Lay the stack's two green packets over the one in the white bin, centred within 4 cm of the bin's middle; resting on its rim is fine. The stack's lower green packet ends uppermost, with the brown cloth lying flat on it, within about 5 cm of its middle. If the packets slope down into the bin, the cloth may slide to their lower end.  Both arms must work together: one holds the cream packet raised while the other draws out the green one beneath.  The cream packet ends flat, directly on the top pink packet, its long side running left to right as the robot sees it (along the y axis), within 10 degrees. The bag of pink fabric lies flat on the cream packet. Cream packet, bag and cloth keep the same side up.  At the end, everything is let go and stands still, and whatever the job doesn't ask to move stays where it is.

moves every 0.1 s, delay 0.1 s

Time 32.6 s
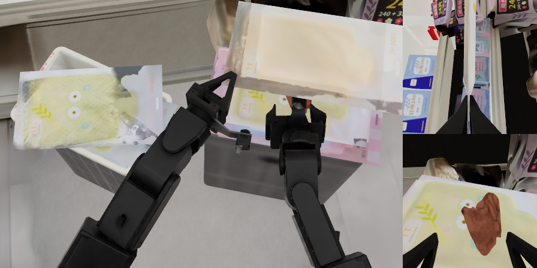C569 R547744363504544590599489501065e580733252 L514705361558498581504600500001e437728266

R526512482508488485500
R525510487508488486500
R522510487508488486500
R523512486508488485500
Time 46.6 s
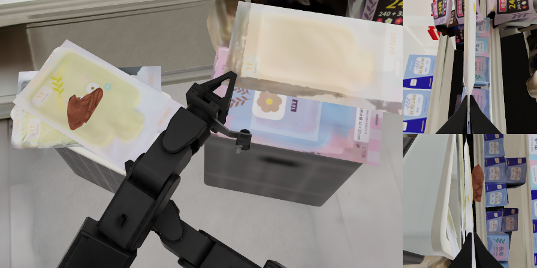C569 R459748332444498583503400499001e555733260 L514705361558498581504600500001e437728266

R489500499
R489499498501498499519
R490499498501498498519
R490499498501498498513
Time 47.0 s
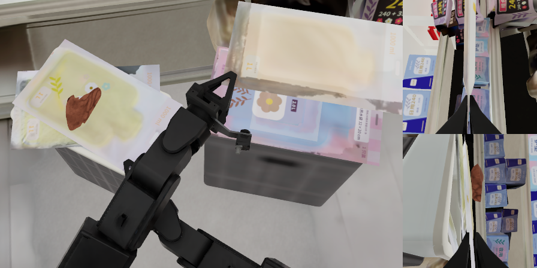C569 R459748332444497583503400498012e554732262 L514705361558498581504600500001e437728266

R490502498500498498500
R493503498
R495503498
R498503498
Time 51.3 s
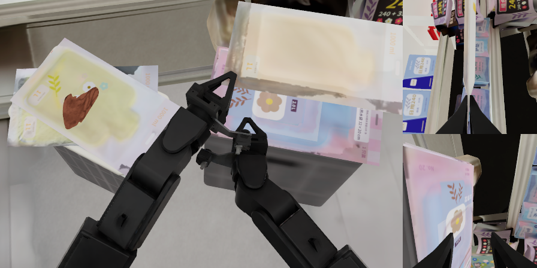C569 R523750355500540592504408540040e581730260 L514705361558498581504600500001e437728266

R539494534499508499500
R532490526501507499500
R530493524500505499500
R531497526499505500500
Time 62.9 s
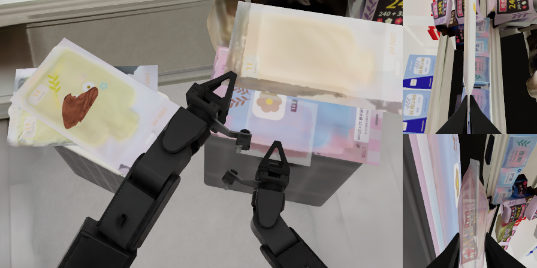C569 R540761349517500598500400500025e581734249 L514705361558498581504600500001e437728266

R508491497
R508498496
R508502496
R508503496
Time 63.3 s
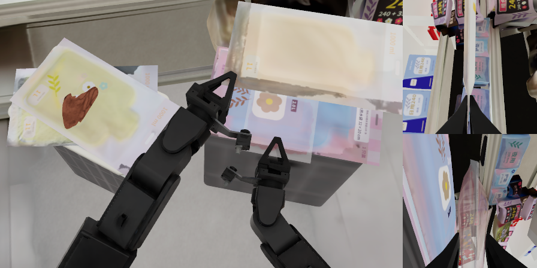C569 R539757349517499599501400499026e583733249 L514705361558498581504600500001e437728266

R508502497
R508502497
R506502498
R503501499
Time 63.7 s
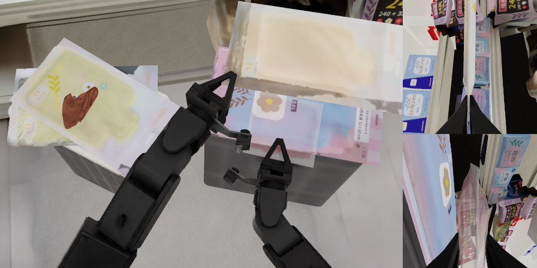C569 R541758348517499599500400499026e584733248 L514705361558498581504600500001e437728266

hold
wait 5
R503501494500499500500 L500501500
R506501488500498500500 L500503500
R512501476500496500500 L501511498500498501498
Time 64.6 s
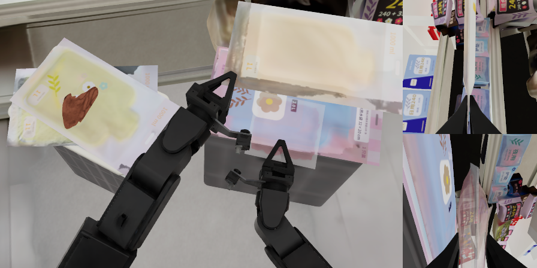C569 R542758347517499599500400499026e585733246 L514705361558497581504600501001e437728266

R513500469500495500500 L502520497
R511499472500495500500 L504524496498498500498
R509498474501495501500 L506535494497497501498
R508495472501494501500 L508539493498496501498
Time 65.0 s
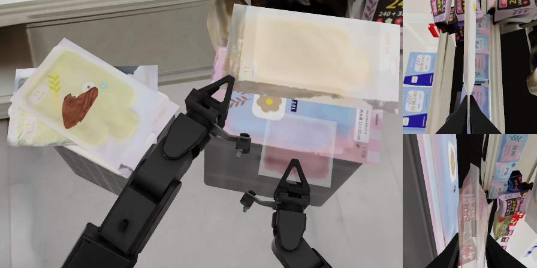C569 R549759336513499599500400499026e595732237 L513709360555496584503600503001e437729263

R510499469500494500500 L512541491497497500498
R511500468500494500500 L513542490497497500498
R509500471500494500500 L511542491497496500498
R508499471500494500500 L512543491497496500498
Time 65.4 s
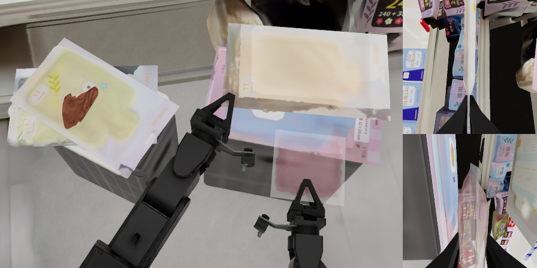C569 R555758325506499600500400499026e603729228 L514722358549496587503600503001e440733257

R504500481499496500500 L511531494497498500498
R502499485499497500500 L511532494497499500498
R501495486499497501500 L509534493499497500498
R504497482498496500500 L511542492497497500498
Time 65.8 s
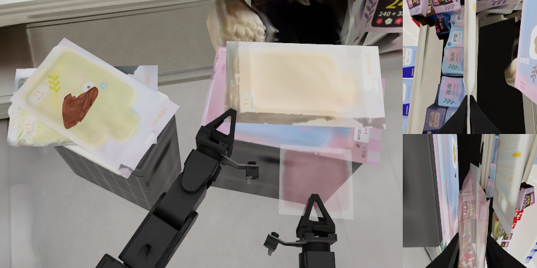C569 R558758317502500600500400500025e609725223 L515734355545496589503600503001e443735253

R502500487499497500500 L511532493497499500498
R498498494498498500500 L509536494497499501498
R496495497497498501500 L507535496499498501498
R497492496497498501500 L510538497497499501498e511499507
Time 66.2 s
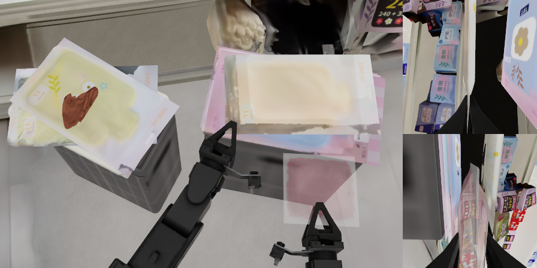C569 R560757313499503600500400503025e613722220 L516745353541496591503600503001e447736251

R498493496497499500500 L510538498497500501498e509498510
R496494497497499501500 L507533501
R495494499 L506525504
R497495499498499500500 L507518504
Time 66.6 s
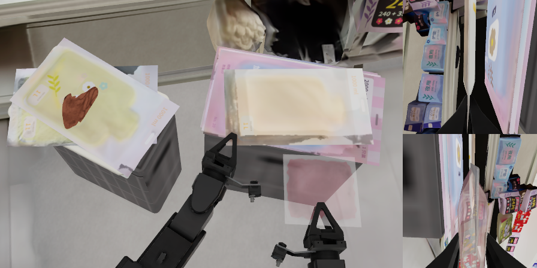C569 R560755312498508600500400508025e615720220 L517759352540498592501600501001e449736253

R497497499 L508513503
R497496499 L507511503
R497497499499499500500 L506509502
R497498499 L506508502
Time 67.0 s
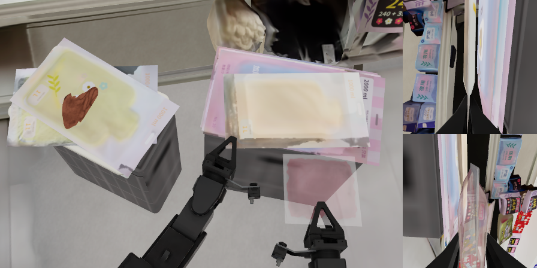C569 R559754312498510599500400510025e616720220 L517764352540499592501600501001e452735255

R498497500499499500500 L507506502499501500498e503496511
R497498500 L507506503e502496512
R498497500499499501500 L507506502500502502498
R498497500 L501508502
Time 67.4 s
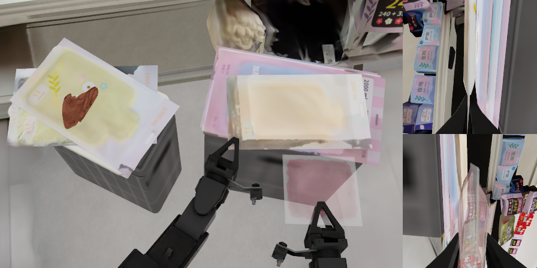C569 R559754312498512599499401512025e617719220 L519766352541498591502600501001e453734257

R498498500 L503505501
R497499500 L504504501
R497500500 L504503501
R497500500 L504503500
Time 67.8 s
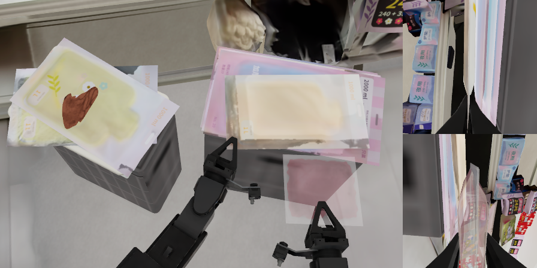C569 R560753312498512599500401513025e618719220 L518767353541499591501600501001e453734258

R497500500 L505503500499500501518
R498499501 L504503500499500501519
L504502499499501500513
L501502499
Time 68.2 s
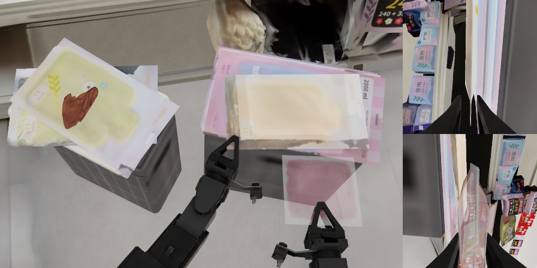C569 R559753312498513599500401513025e618719220 L519767353541499591501600501018e453734259

L499503499
L499502499
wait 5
L498501496
L496501493
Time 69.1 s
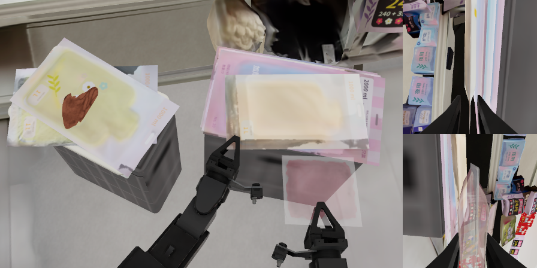C569 R559753312497513599500401513025e618719220 L519768353541500591501600500018e453734258

L494497485
L489497477
L486497468501500500511
L487495465502500500511
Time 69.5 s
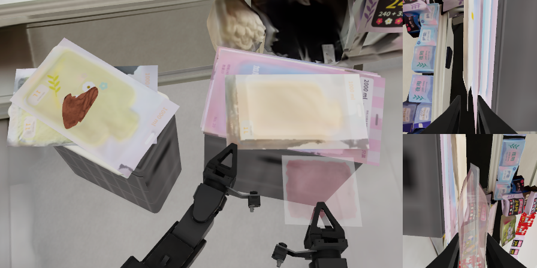C569 R559753312497513599500401513025e618719220 L517768347541501591500600499020e450736253

L491491469502500499506
R499500506 L491487471
R498500512 L489482469
R499500514500501499500 L488482471503501499500
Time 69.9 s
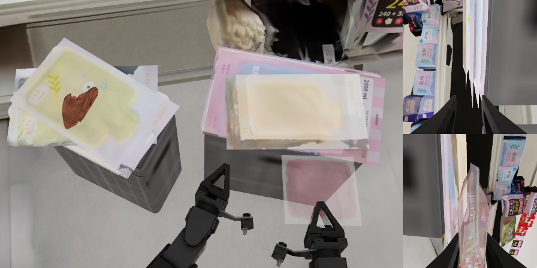C569 R559753313497513599500401513025e617719221 L512768335540502592500600498028e442738242

R497501523 L488480477e476497481
R493504532498501501500 L488475485
R493502538 L488469488503501498500
R494500537 L487470489
